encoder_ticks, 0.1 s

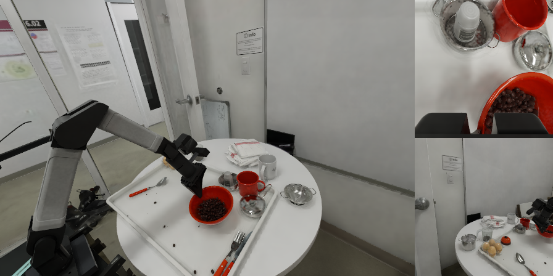R joints -3 124 75 -17 18 -4, 429 -78 82, 39 -33 -86, -11 -95 31, 3. Camera 135 -518 575, 59 68 -44, 69 -70 -15
2014,3454,2902,1860,2251,2000,3

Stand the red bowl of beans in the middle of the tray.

2014,3428,2903,1855,2260,2003,0
